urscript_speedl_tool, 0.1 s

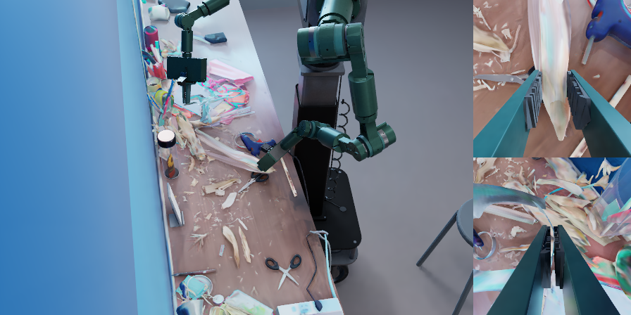R -193 1441 1834, -3 87 -49, -90 19 39, 4. L 99 1520 1558, -40 86 32, 63 0 78, 25. Base. Camera 1577, 0 69 72, 100 0 0

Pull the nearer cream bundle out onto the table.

speedl(in_tool([0.000, 0.000, 0.000, 0.00, 0.00, 0.00]), a=5) # right
rq_move(255) # right
speedl(in_tool([-0.146, -0.040, -0.174, -0.18, 0.23, 0.28]), a=5) # left
rq_move(255) # left
set_base([0.000, 0.000, 0.00])
